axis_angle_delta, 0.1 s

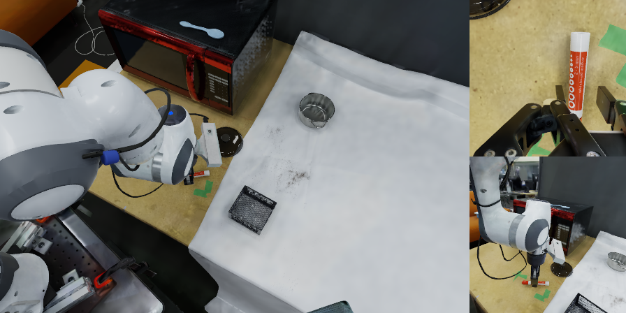R 496 -47 23, 0 0 -100, -63 -78 0, 39. Camera 286 -415 943, 34 29 -89, 65 -76 0

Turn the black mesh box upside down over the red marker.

position: -0.6 -0.6 5.1; rotation: 0.28 0.15 -0.95 3.9; gripper: 4.0
